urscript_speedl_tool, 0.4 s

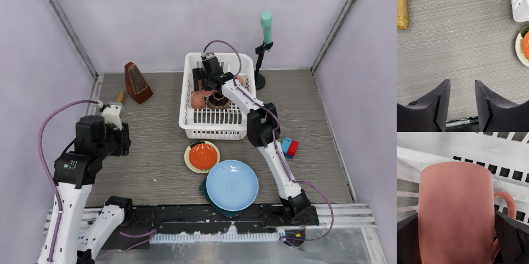R 10 884 768, -27 65 71, 96 13 24, 84. L -260 691 370, 12 64 76, 99 0 -15, 33. Camera 958, -2 87 50, 100 2 0

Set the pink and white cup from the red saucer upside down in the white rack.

speedl(in_tool([-0.001, 0.001, 0.002, -0.01, 0.01, 0.00]), a=5) # right
rq_move(20) # right
speedl(in_tool([0.000, 0.000, 0.000, 0.00, 0.00, 0.00]), a=5) # left
rq_move(162) # left
